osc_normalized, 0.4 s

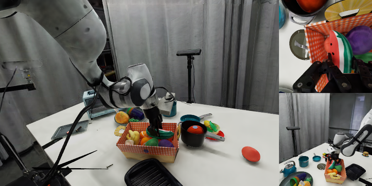R 593 -148 79, 18 -8 -98, -94 -31 -14, 43. Camera 174 -476 471, 67 67 -31, 66 -73 -15

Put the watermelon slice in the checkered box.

[0.002, 0.001, 0.005, 0.000, 0.000, 0.000, 0.78]
